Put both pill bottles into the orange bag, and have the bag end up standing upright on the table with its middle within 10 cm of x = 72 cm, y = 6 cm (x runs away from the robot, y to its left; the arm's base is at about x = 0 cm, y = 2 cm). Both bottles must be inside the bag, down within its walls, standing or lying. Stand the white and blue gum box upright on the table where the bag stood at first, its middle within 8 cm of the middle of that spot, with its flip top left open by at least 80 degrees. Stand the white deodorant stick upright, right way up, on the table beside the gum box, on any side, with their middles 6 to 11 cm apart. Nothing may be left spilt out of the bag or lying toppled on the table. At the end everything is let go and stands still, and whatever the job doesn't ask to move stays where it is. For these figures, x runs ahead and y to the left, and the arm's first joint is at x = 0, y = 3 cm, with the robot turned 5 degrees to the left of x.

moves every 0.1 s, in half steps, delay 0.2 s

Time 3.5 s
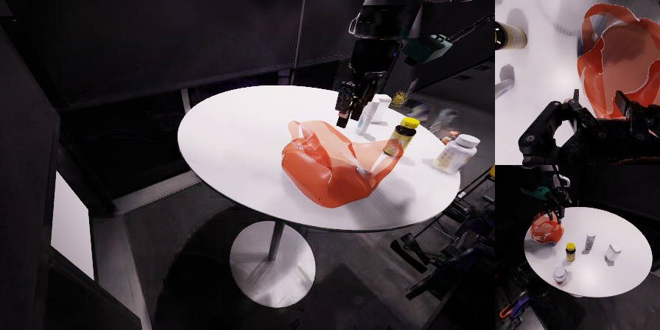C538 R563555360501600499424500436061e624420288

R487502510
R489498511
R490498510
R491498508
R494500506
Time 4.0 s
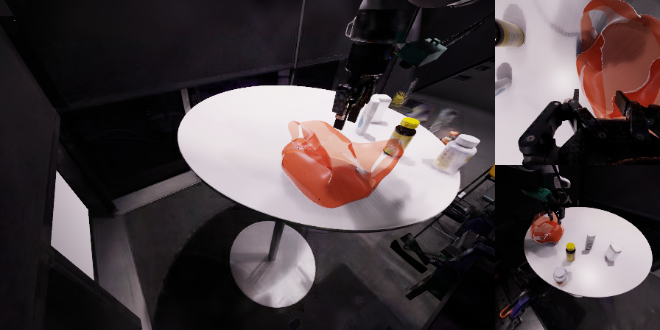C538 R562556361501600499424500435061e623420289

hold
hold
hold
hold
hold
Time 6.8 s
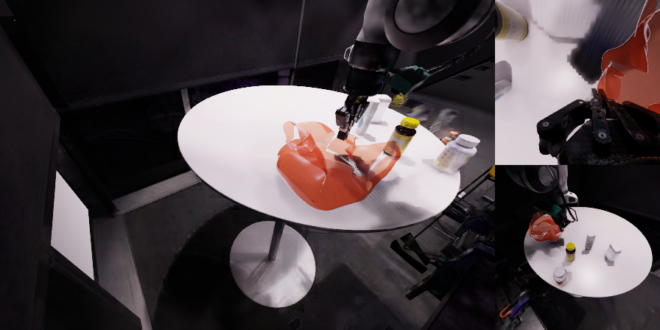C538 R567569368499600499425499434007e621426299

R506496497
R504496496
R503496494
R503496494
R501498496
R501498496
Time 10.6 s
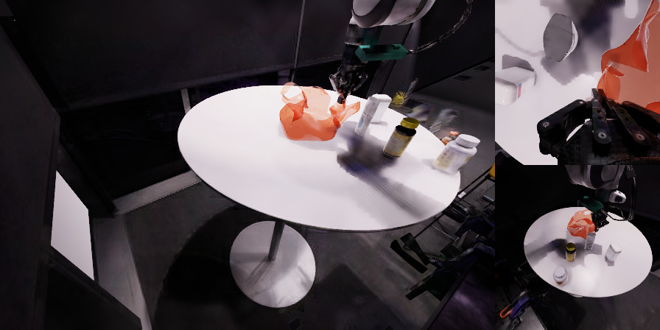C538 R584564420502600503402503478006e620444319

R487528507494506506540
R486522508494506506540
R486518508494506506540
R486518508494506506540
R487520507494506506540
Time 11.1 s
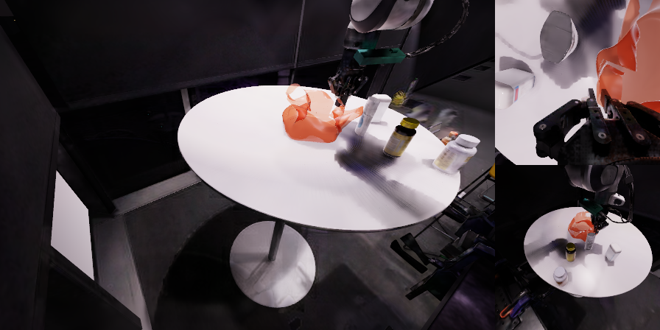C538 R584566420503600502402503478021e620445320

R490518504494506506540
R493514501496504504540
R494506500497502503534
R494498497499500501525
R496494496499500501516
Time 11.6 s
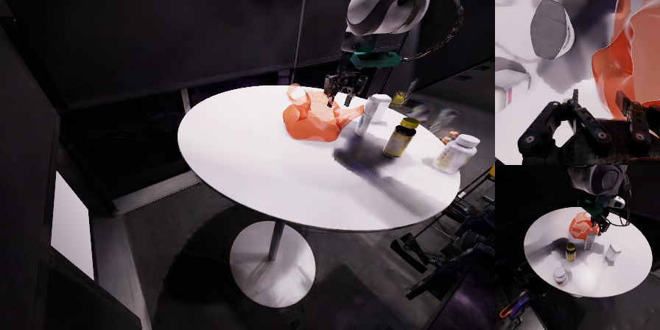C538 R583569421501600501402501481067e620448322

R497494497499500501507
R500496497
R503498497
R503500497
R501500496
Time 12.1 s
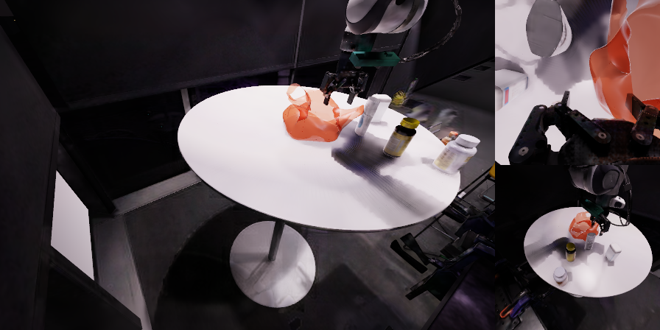C538 R582569421500600500402500481088e620448322

R501500496
R501500496
R501500496
R501500496
R501500496
R501500496
R501498496
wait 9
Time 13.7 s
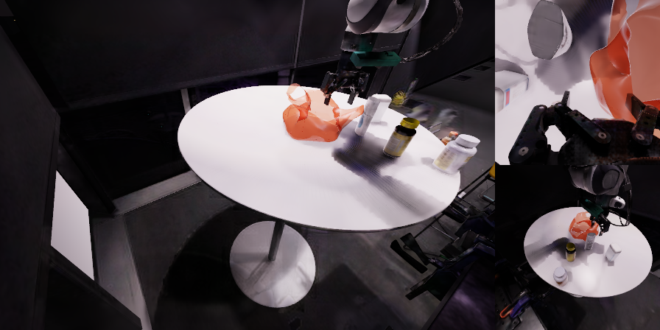C538 R582568421500600499402500481088e620448322

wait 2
R503470497
R506438494
R520414480
R536402462
R555420442
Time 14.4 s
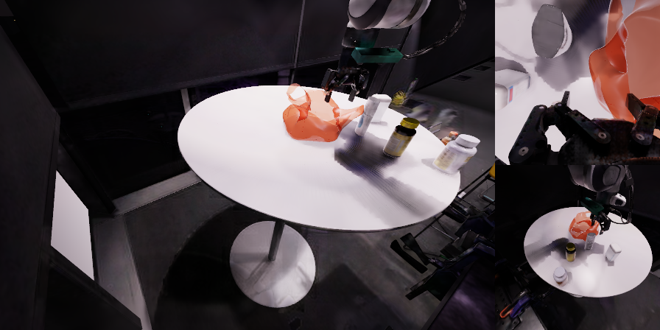C538 R582564421499600500402499481088e621445320

R570442428
R571464430
R574482427
R574492430
R575500428
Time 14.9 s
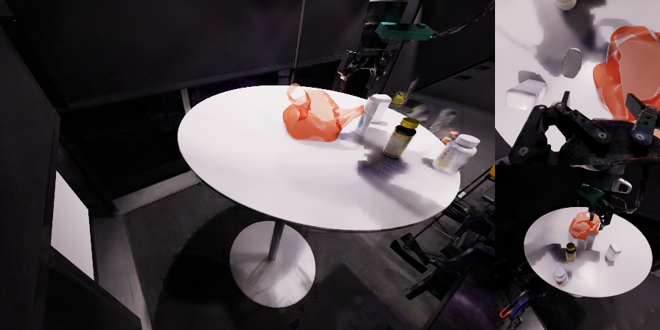C538 R590552411499600499402499482088e626433311

R561500445
R561498445504500499476
R563496444504500499476
R568496438504498499479
R557494452506498500489
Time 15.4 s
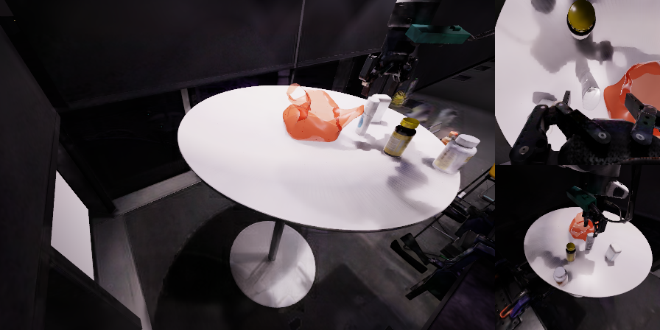C538 R601552399500600497402499483081e631425303

R560490449506498500500
R563488447506498500500
R567488440
R555488454
R557490452507500499500
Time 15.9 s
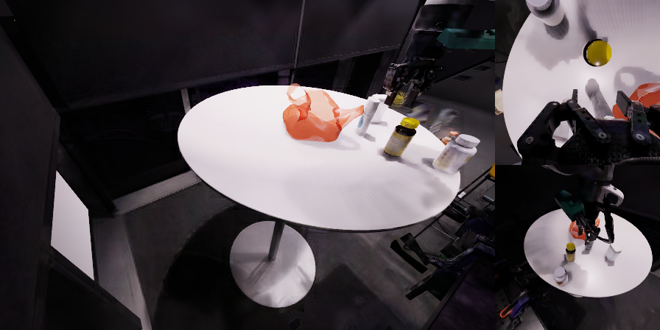C538 R611553387499600497401499484064e636419295

R560492449507500499500
R568496444506500497500
R557494458506498497500
R560496458506496497500
R562498455506496497500
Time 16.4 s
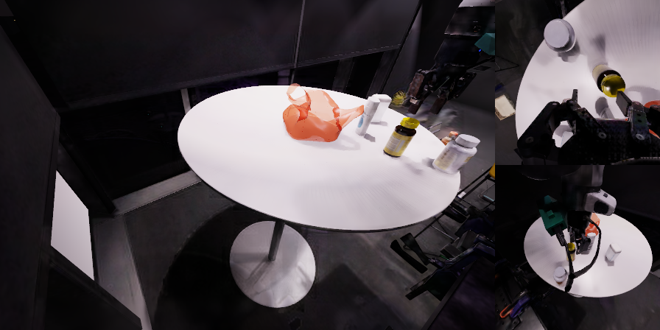C538 R620554375499600497401498486064e640415286

R568500452506496497500
R557498466507496499500
R551496472507496499500
R544494479509496497500
R541494482507496496500
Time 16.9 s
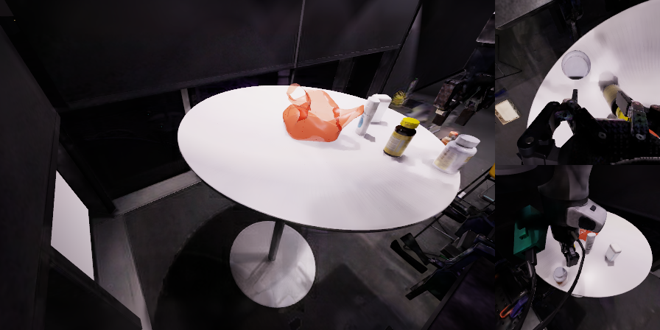C538 R630556364499600497401498486064e644413279

R538494487506496497500
R534494495506496497500
R530492502507496499500
R528492506507496499500
R527492507506496497500
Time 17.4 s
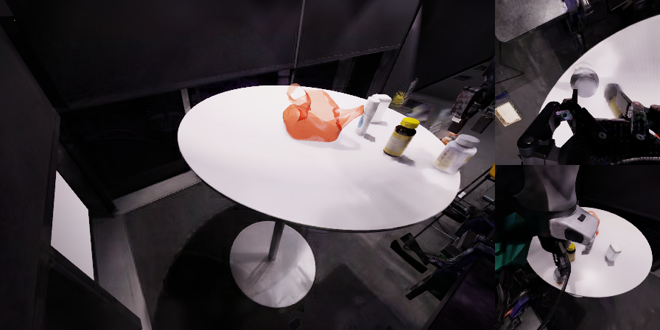C538 R635557357499600497401498486064e647411275

R527492507506496497500
R527492507506496497500
R524492510506496497500
R523490514506496497500
R518488518507496496500
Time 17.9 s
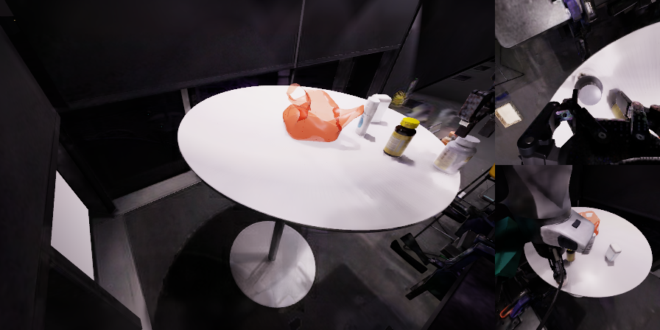C538 R637558354499600497401498486064e647411273

R515488521507496496500
R514488523506496497500
R514488523506498497500
R513490518
R510492516
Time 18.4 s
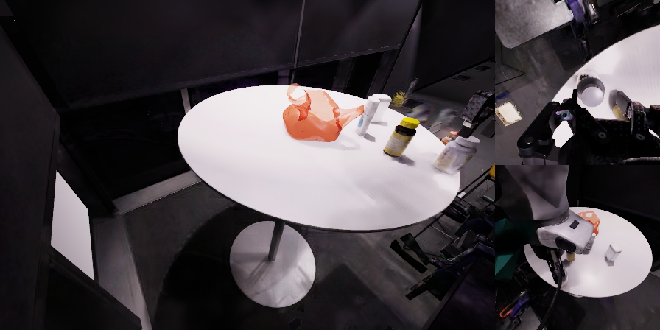C538 R638558354499600498401499485064e648411272

R503496511
R500498508
R499500504
hold
hold
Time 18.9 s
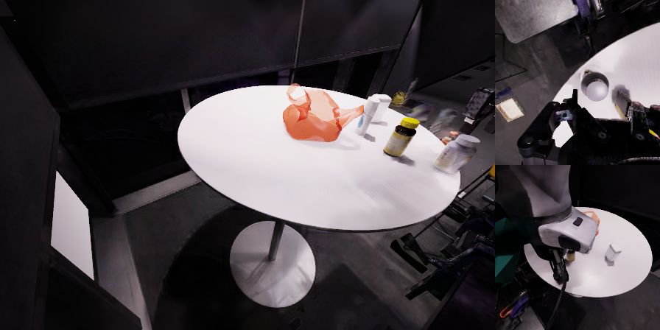C538 R640556356500600500401500485064e648411272

R500504500
R500504500
R500504500
R500504500
R500504500
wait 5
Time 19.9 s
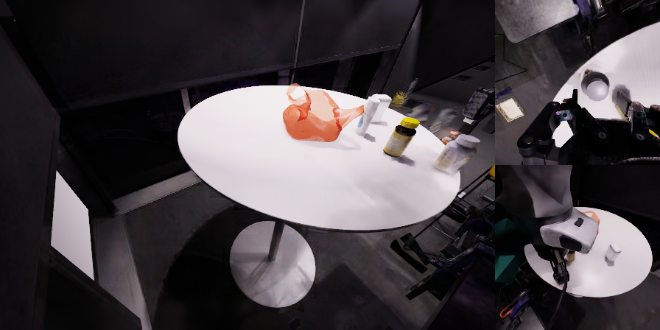C538 R640557356500600500401500485064e648411272

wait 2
R496510499
R496518499
R494522500
R491524503
R490524507
R490524507
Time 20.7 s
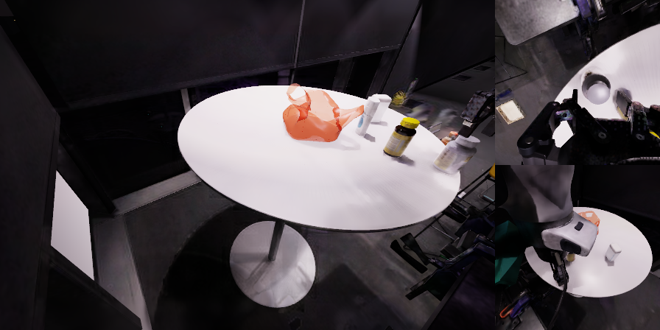C538 R640558356501600498401501485064e648411274

R489524508
R487520507
R487514507
R487510507
R487506507504500504500
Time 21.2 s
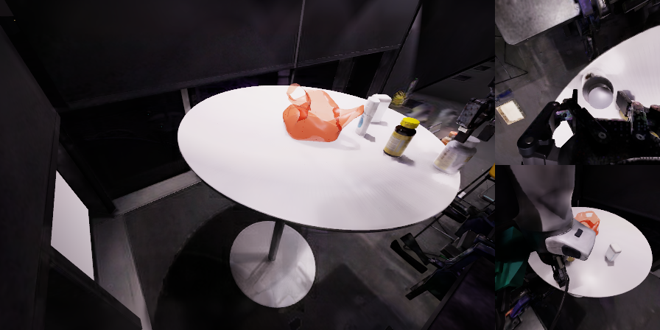C538 R640562356502600498401501484064e646412278

R489504506504500504500
R487502504504500504460
R487502504504500504460
R490502501503500503460
R493504499503498503460
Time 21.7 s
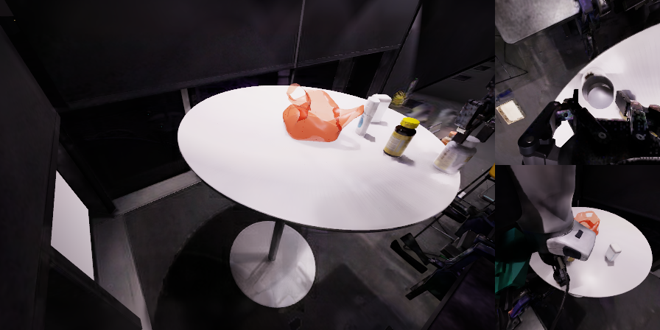C538 R640563356501600499401501485057e646412279

R497502497501498501460
R500502497501498501461
R501502496500498500461
R501502496500498500461
R501502496
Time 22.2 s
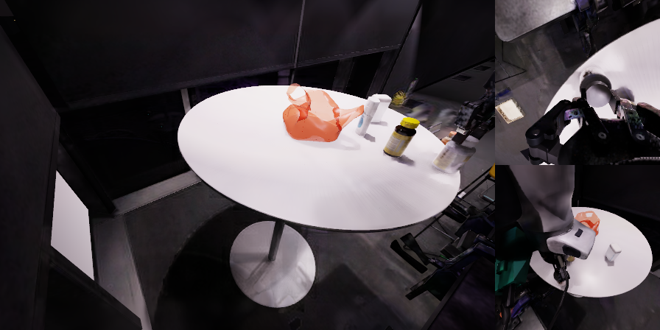C538 R638563357500600500401500485040e646412279

R501502496
R501502496
R501502496
R501502496
R501502496
R501502496
R501502496
R501502496
R501502496
R501502496
R501502496
R492472494
R482440493
R462400490
R446364488
R434344493
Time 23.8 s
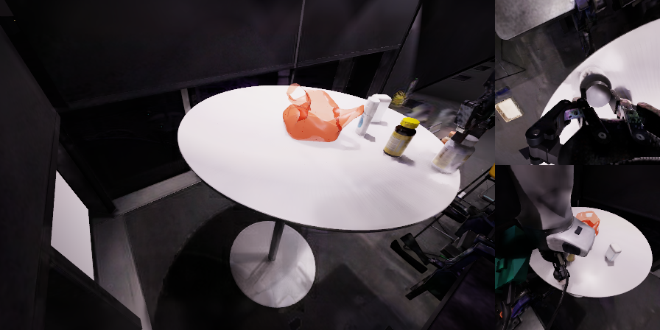C538 R637561357500600500401500484040e646412276

R429338497
R425358510501504496490
R421380522500506494490
R423416536499506493490
R428444546497506494490
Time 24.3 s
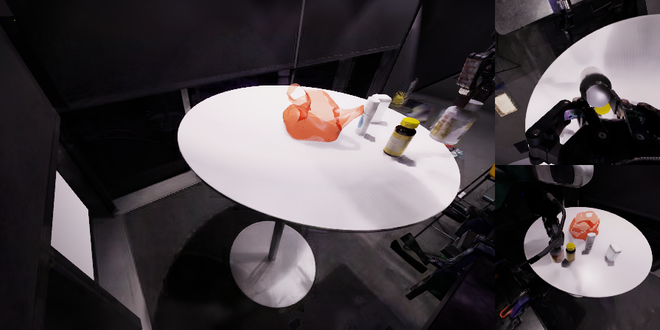C538 R621538357497600501402497482040e650410261

R429462553497508494490
R455478542494508494490
R452486548493508496490
R446490553493508496490
R435490562493508496490
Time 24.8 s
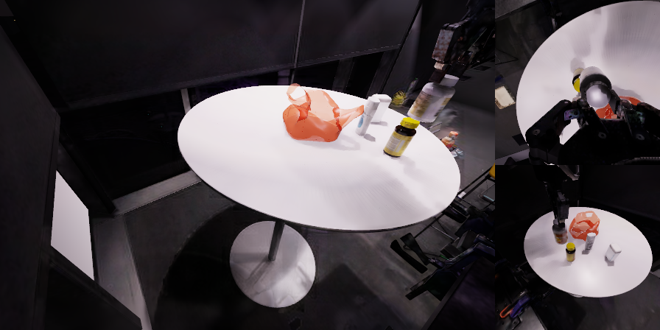C538 R607529364498600503402498481040e647410263

R449490548494508494490
R446490551494508494490
R443488553494510494490
R435486562496510496490
R450486549496508496490
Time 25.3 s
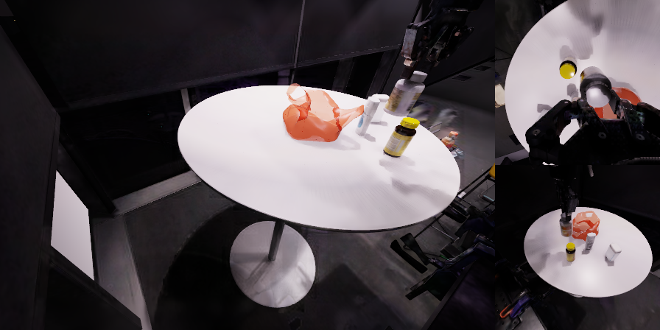C538 R596530372498600502402498481040e641412273

R447488552496508496490
R445488555494508494490
R435486562494510494490
R452486551496510496490
R449490553496508496490
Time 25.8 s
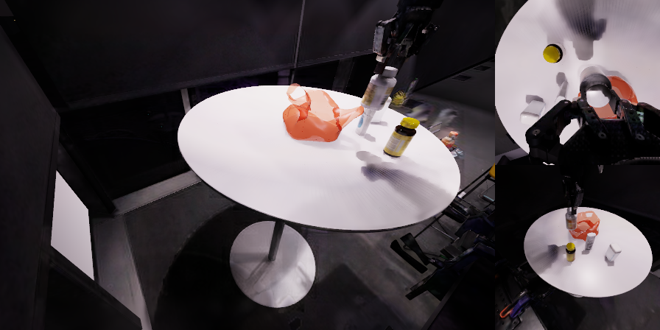C538 R584530381498600502402498481040e635415283

R446490556496508496490
R445488558494508494490
R440488559496510493490
R439490560497510494490
R450500555497508494490
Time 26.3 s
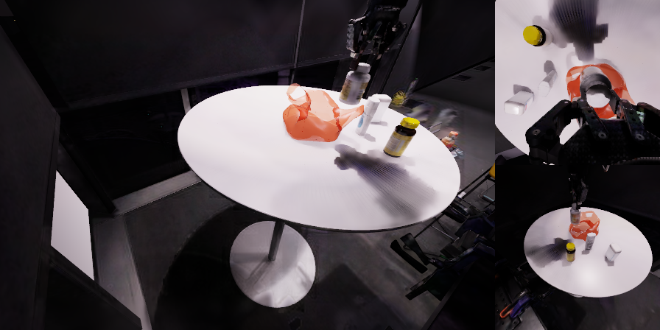C538 R573530389497600501402498481040e629419292

R464510546497508494490
R486532534496508493490
R500550523497510491490
R507566516499510493490
R508572514500508494490
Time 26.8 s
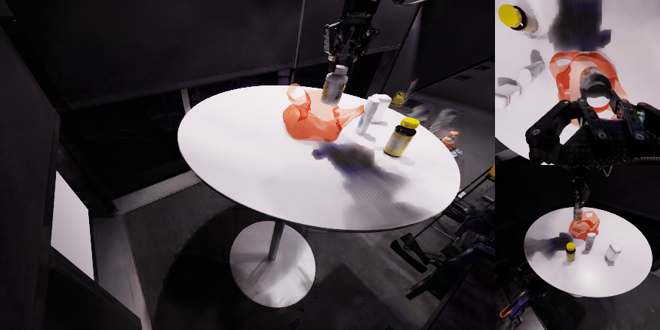C538 R563534395497600500402497481040e624426300

R510576513501508496490
R511572509503508494490
R513550507503508494490
R511538506503508494490
R513528507503508494490
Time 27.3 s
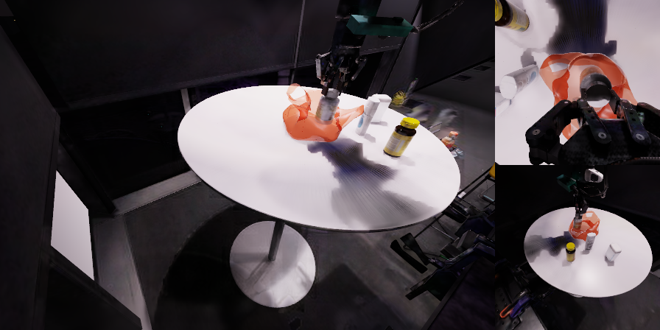C538 R563551396498600499402498482040e620431306

R514524509504506496490
R516520507504506496490
R516514507503506494490
R516510507503506494490
R514508509503506494490
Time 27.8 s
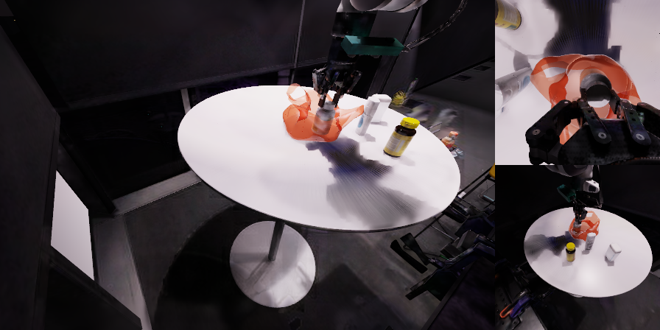C538 R563558396498600499402498482040e619434308

R514508509503506494490
R513508507503506494490
R513506507503506494490
R513500507503506494490
R514498509503506494490
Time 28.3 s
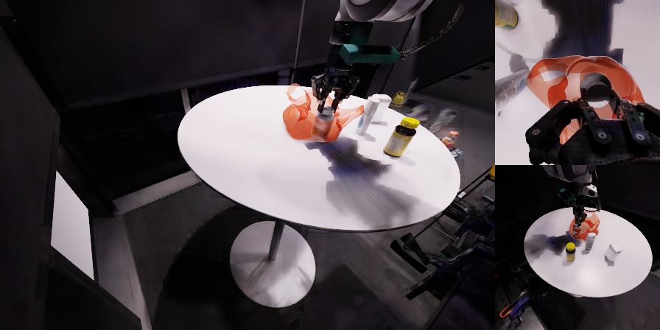C538 R563562395498600498402498482040e618435309

R514498509503506494521
R514498509503506494521
R514498509503506494521
R514496509503506494514
R514494509503506494505
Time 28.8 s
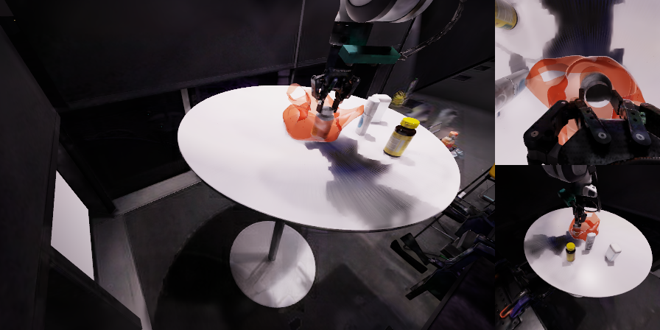C538 R563562395498600499402498482051e618436310

R513494507
R510494507
R506494503
R501494501
R500494500
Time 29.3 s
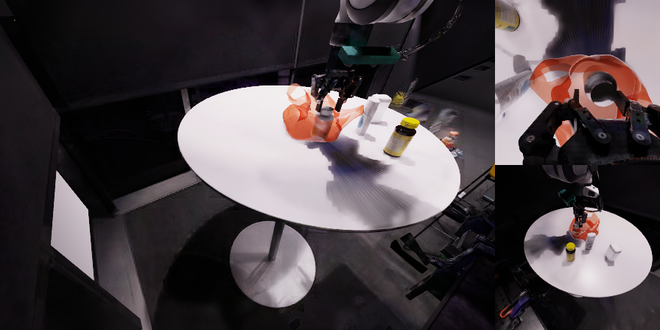C538 R564563396500600500401500485060e618436310

R499494499
R500496500
R501496499
R501498499
R503498497
R501498496
R501500496
R501500496
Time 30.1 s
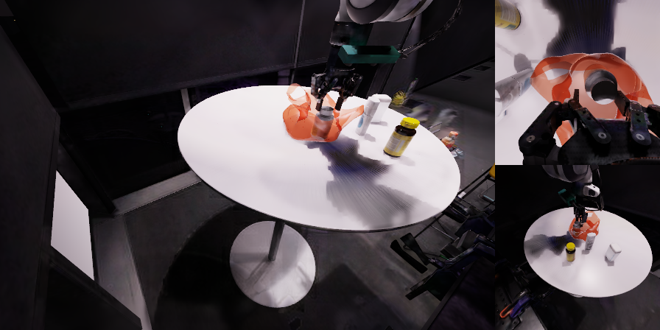C538 R564562397500600500401500485060e618436309

hold
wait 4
R507474496
R514448494
R538434482
R561430471
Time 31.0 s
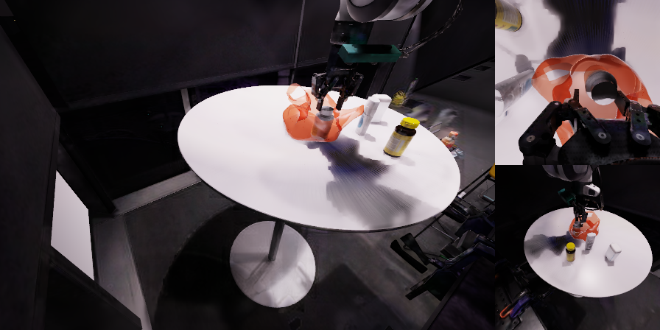C538 R565561396501600500401501485060e618435309

R582448458
R595466448
R599480444500494503500
R574490455501494504500
R571492458503494506500
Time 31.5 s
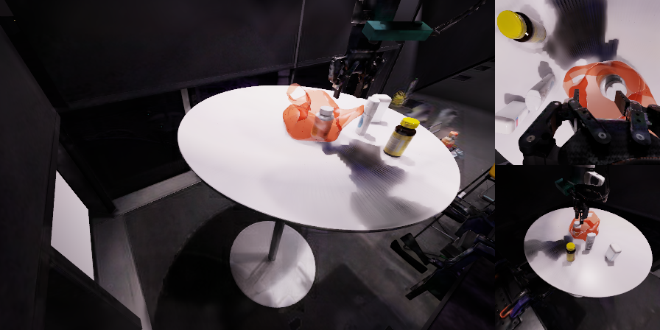C538 R576550392502600499401502487060e624427302

R571494458503494506500
R579492458503494506500
R564492468504494507500
R567492465504494507500
R569494462504494507500
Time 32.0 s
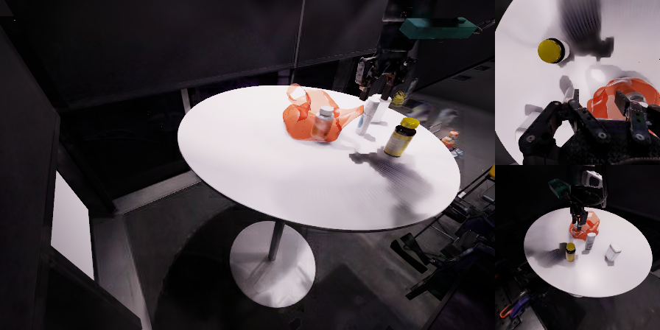C538 R590549385503600498401503487060e631420294

R568496461504496507500
R564504465504496507500
R554510469504496507500
R543514475504496507500
R531516480504496507500
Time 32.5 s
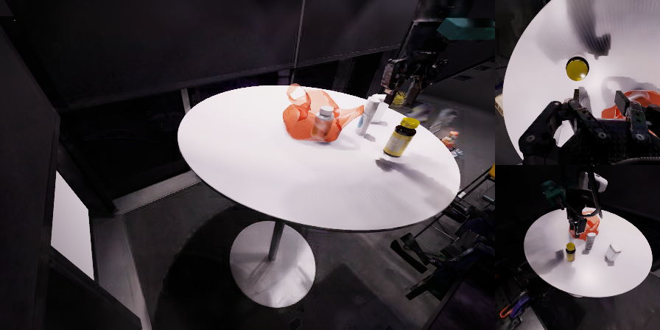C538 R603548378503600498401503486060e636416288

R521512487504496507500
R517512492507496507500
R513510496507496507500
R514510497506496506500
R514510497504496507500
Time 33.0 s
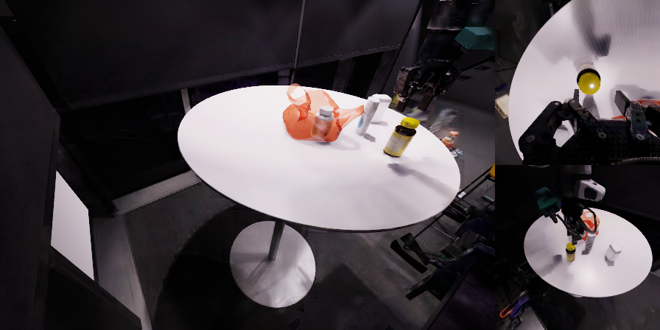C538 R609551374503600498401503486060e638415286

R514510500504496507500
R511508500504496507500
R506504503504496507500
R501502504506496506500
R499498507506496506500
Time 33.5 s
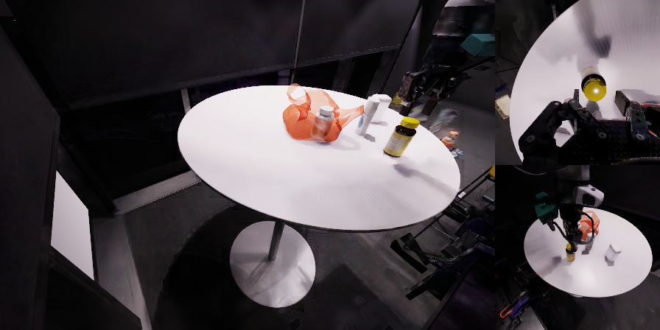C538 R612554372503600497401503486060e638415286

R499498507506496506500
R499498507506496506500
R499498507506496506500
R500498506504498507500
R500498503
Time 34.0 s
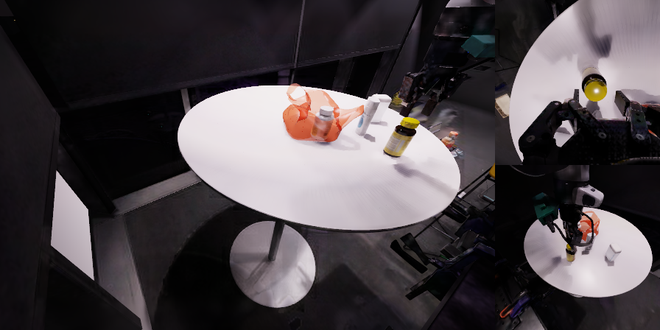C538 R612554373503600499401502485060e638415286

hold
hold
R496500499
R496502499
R496502499
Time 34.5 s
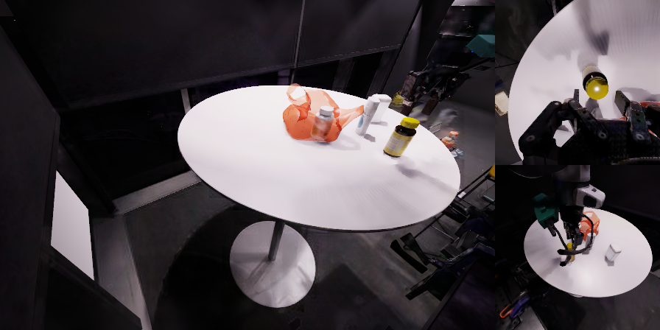C538 R612553373500600500401500484060e639415285

hold
hold
hold
hold
R500512500
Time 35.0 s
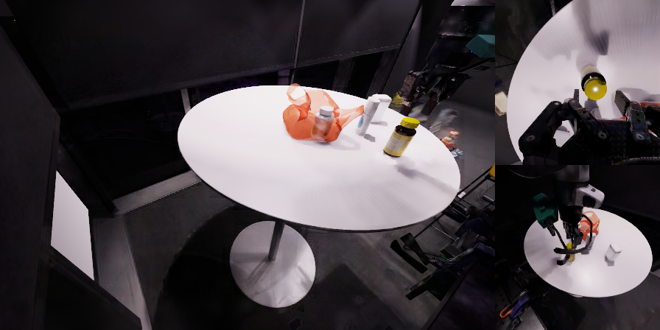C538 R612553373499600500401500484060e639415285

R500520500
R499526499
R499530501
R497530503
R499532504
R497532506
R497528506
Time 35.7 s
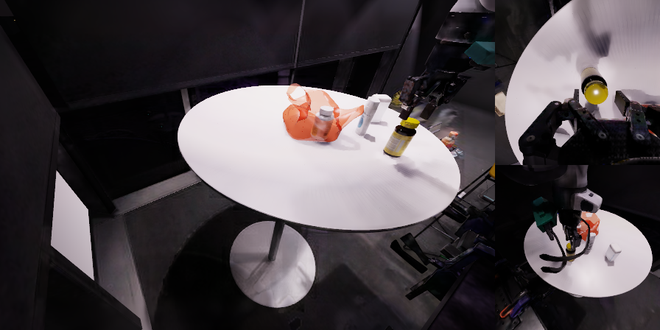C538 R612556372499600500401499484060e638415286

R497522506
R497516506
R497512506
R497510506
R497508506499500499460
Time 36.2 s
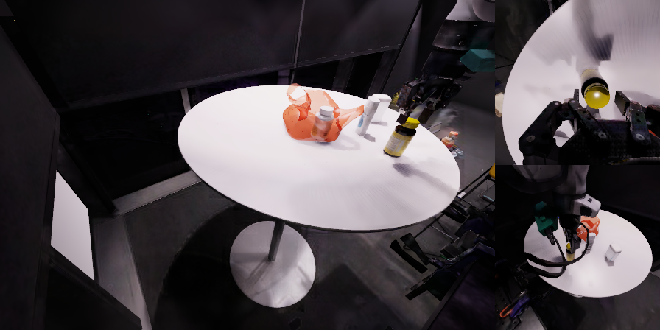C538 R612559372499600500401499484060e638416288

R499506507499500499460
R499502507499500499460
R499500507500500500460
R499500504500500500461
R499500501499500499461
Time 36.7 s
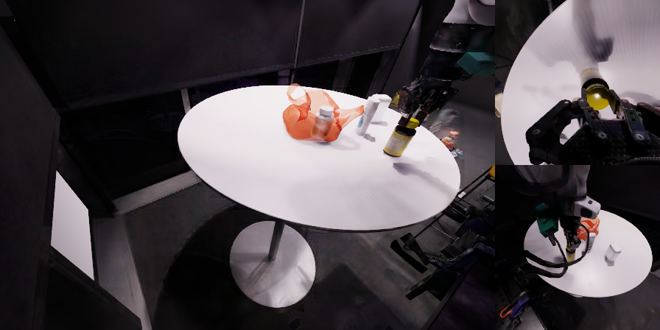C538 R612560373500600500401500484039e637417289

R500500500499500499461
hold
hold
hold
hold
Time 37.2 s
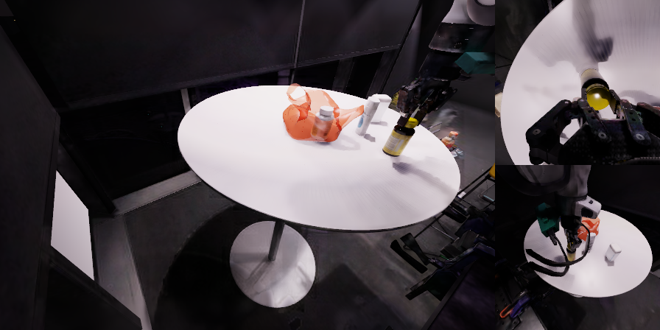C538 R612560373500600500401500484039e637417290

hold
hold
hold
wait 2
R490470504
R482438510
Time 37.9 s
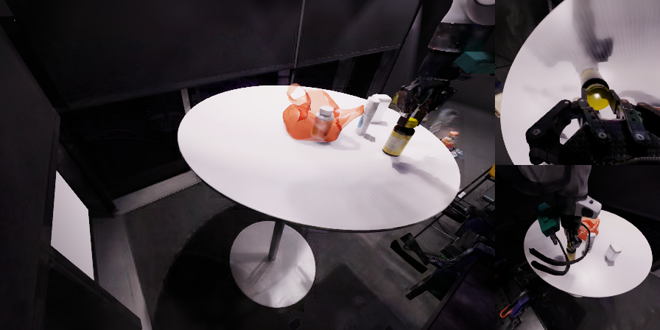C538 R611560373500600500401500484039e637417289

R460400522
R448370532
R438356539
R433354541
R426368548
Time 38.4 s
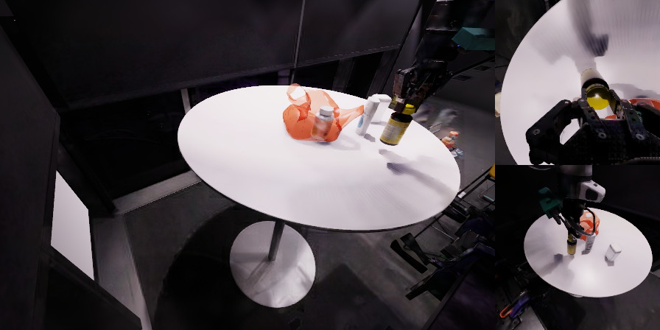C538 R605549376500600497401499483039e637416287

R423382556
R425416563
R429444570
R437472570
R437490576
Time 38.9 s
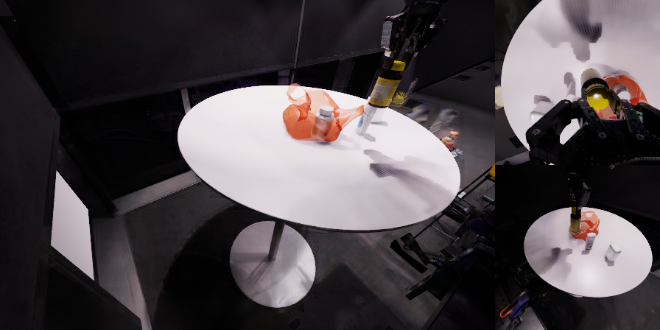C538 R590526384499600499401499483039e636415284

R436498580
R432498584
R449498568
R446500568
R443500570
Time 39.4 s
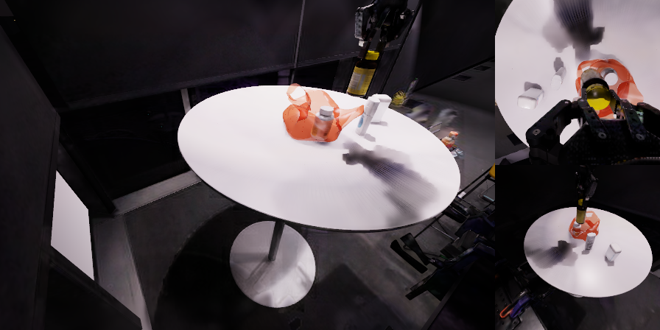C538 R578524395499600498401499483039e630420294

R443500570
R439504575
R437506576
R446516568
R456526558
